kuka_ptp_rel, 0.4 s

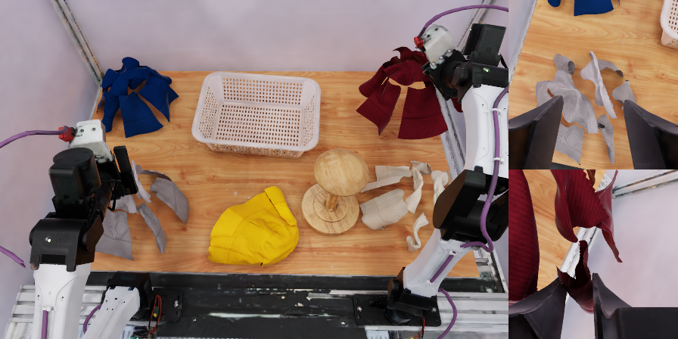R joints -14 104 107 -43 -8 -51, 487 -430 264, 77 -5 -64, 40 -74 54, 25. L joints -2 38 60 -50 -12 -5, 216 327 281, 87 16 -46, 18 -98 -1, 60. Camera -170 13 951, 51 3 -86, 2 -100 -2

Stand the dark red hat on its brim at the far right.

R: PTP_REL {A1 -3.58, A2 5.56, A3 -3.70, A4 8.68, A5 -7.20, A6 2.65}
R: GRIP(0.0)
